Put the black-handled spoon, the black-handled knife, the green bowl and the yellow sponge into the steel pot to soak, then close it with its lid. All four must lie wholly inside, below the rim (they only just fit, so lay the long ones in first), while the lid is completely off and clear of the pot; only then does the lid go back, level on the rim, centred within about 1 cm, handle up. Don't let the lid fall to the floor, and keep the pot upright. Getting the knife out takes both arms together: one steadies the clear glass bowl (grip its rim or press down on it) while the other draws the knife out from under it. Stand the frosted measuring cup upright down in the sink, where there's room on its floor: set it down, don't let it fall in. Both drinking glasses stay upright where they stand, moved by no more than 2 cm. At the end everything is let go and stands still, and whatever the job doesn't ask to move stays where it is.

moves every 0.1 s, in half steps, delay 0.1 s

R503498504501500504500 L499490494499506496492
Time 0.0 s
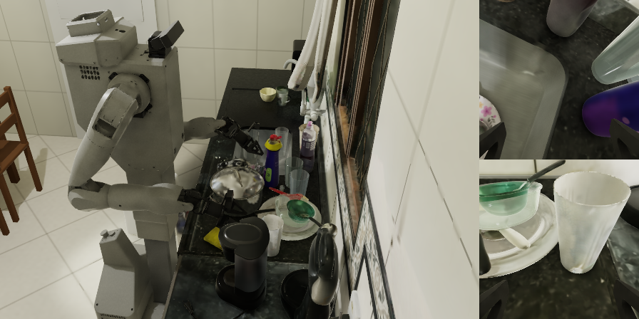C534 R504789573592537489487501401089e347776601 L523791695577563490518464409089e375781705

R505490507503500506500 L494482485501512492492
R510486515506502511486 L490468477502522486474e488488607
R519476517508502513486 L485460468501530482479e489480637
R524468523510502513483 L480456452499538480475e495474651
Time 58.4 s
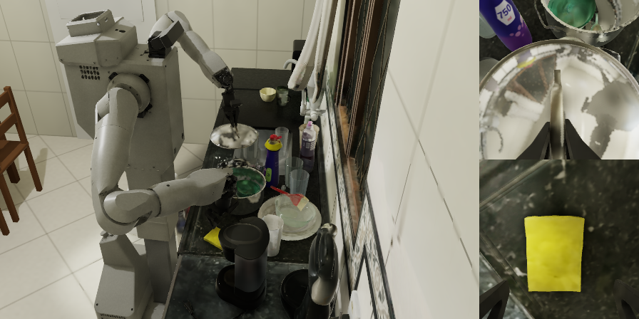C534 R479793576486598511560500580088e409717498 L492761704520581445406501467012e414678810

R499518492
R497518494
R497518496
R499516496
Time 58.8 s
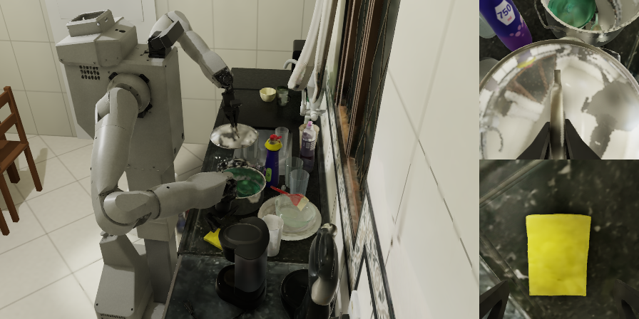C534 R479796575486599510560500580088e408717498 L492761704520581445406501467012e414678810

R499516496
R497514496
R498508498
hold
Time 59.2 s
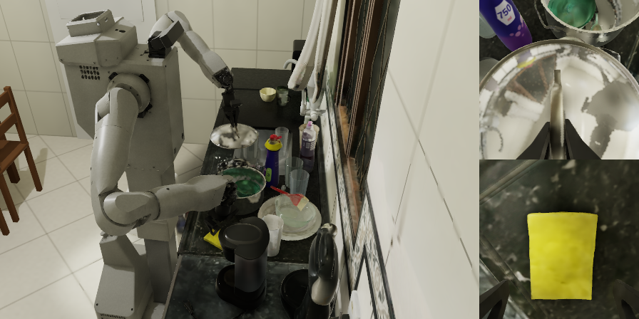C534 R479799574486599510561500580088e408718499 L492761704520581445406501467012e414678810

hold
hold
R500512502
R498522502
R496538503
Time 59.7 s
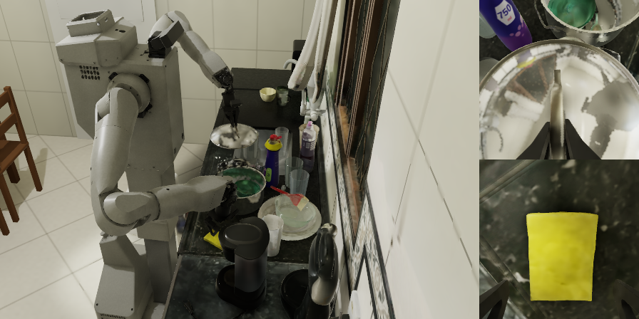C534 R479800574487599510561500580088e408718499 L492761704520581445406501467012e414678810

R495542507
R497536507500502502500
R497528505
R500524502
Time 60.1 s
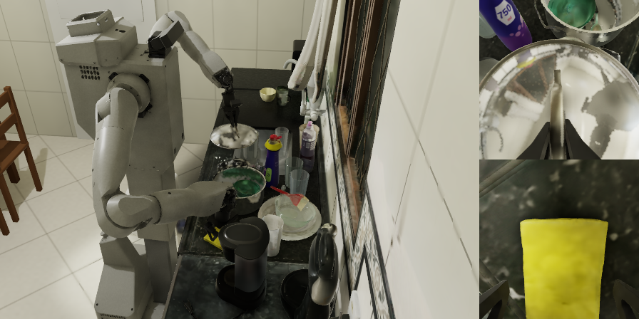C534 R478807574486598510561500580088e408721500 L492761704520581445406501467012e414678810

R500520500
R498518502
R499514504
R500514502
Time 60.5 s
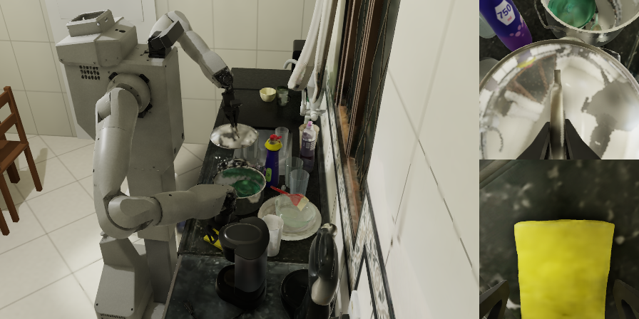C534 R478811574486598510561500579088e408722501 L492761704520581445406501467012e414678810

R500516502
R500516502
R498510502
R498504502
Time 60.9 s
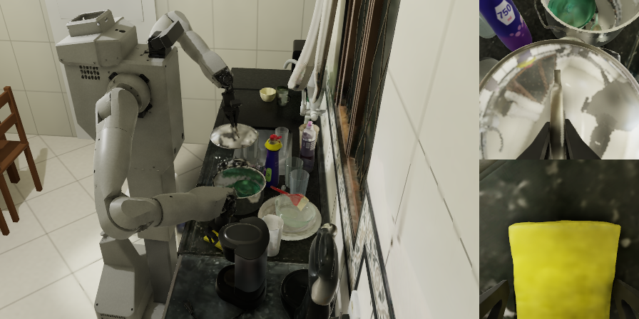C534 R478813574486598510561500579088e409723501 L492761704520581445406501467012e414678810

hold
hold
R500500502500500500495
R500500502500500500495
R500500502500500500491
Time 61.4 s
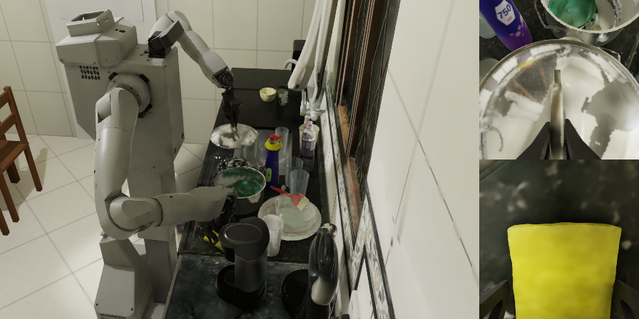C534 R478814574486598510561500579085e409724501 L492761704520581445406501467012e414678810

R500500500500500500491
R500500500500500500491
R500500500500500500491
R500500500500500500491
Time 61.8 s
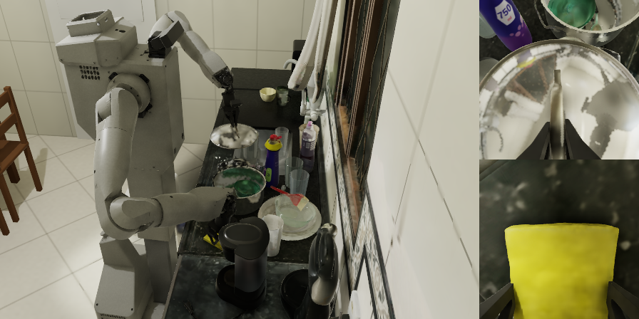C534 R478814574486598510561500579072e409724501 L492761704520581445406501467012e414678810

R500500500500500500491
R500500500500500500495
R500500500500500500495
R500500500500500500495
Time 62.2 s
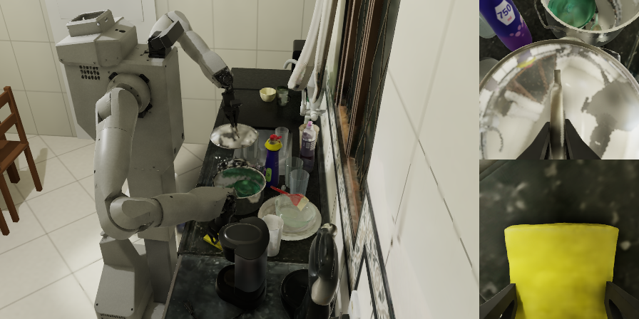C534 R478814574486598510561500579070e409724501 L492761704520581445406501467012e414678810

R500500500500500500505
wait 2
R502488500
R500476500
R500448498500502500500
R500424500500506500500
R509398495499512496500
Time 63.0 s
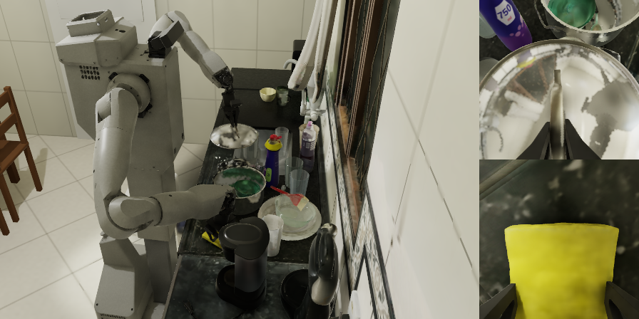C534 R476809575484598511561501579070e408722500 L492761704520581445406501467012e414678810

R509388493499514496500
R504390499500514498500
R505398507498516500500
R513426534500514500500
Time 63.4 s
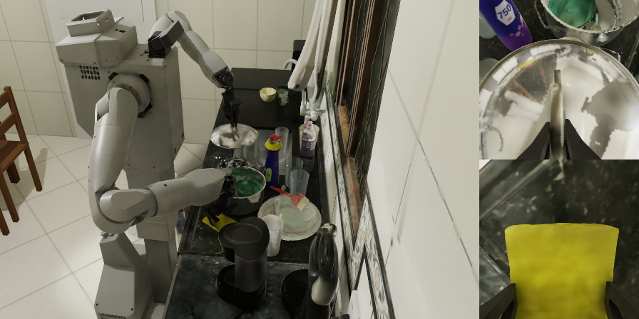C534 R478789575486598512569501572070e407715498 L492761704520581445406501467012e414678810

R521452555500510498500
R519474554
R516486562502504500500
R520494566502506500500
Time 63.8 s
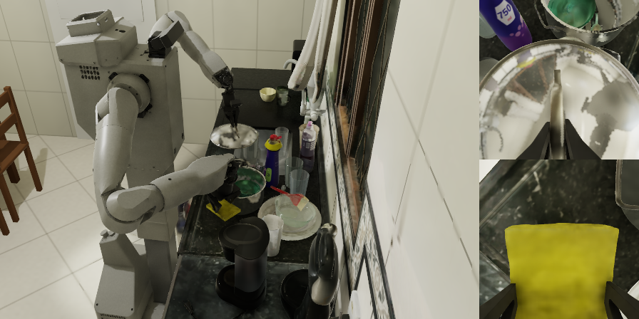C534 R481780583488599512574501567070e414717500 L492761704520581445406501467012e414678810

R526494575502506500500
R527496581502504500500
R528496579502506498500
R528496577500506498500
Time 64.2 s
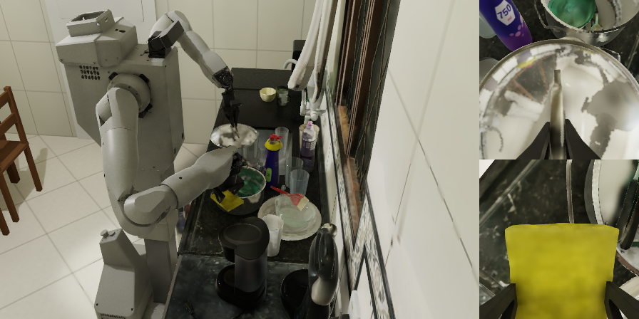C534 R485780597488598513577501564070e424725506 L492761704520581445406501467012e414678810

R526494575500506500500
R528494577e573512541
R528494577502504500500e575502541
R534490574502506498500
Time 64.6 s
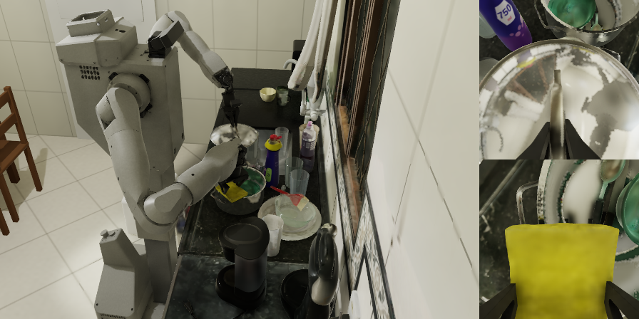C534 R489781611488598513580502560070e436730514 L492761704520581445406501467012e414678810

R536486577501508496500
R530492578500506498500
R526498577500504500500e570496550
R526502577502506500500e568490548
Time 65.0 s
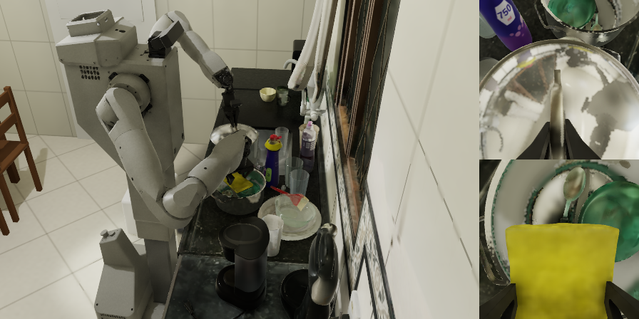C534 R495780625490599514583501556070e448733523 L492761704520581445406501467012e414678810

R527496558
R529510544
R517534532500502500500
R511532519e519496515
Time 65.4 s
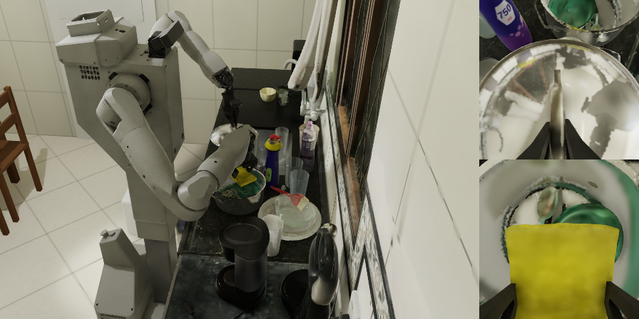C534 R500781636491598515584499554070e457732530 L492761704520581445406501467012e414678810

R502534510e511494506
R505526503
R515518504
R509520503
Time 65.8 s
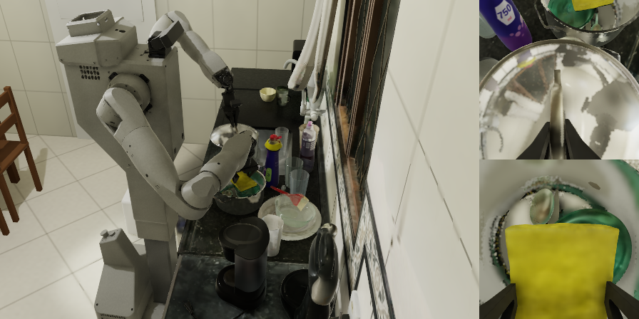C534 R500789638490598514585501553070e458733532 L492761704520581445406501467012e414678810

R504518501
R500518502
R500516502e504496501
R502516502e506494501
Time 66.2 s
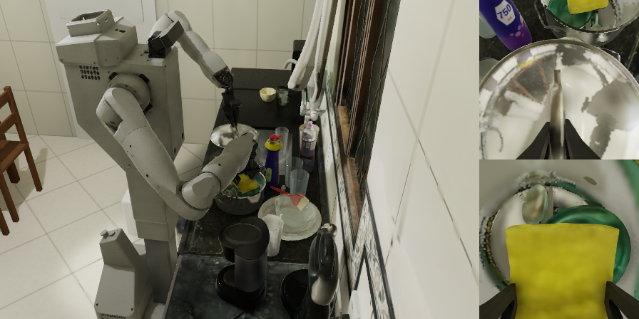C534 R501792638491599515585500553070e458734533 L492761704520581445406501467012e414678810

R502514502
R509504503
R506500501
hold
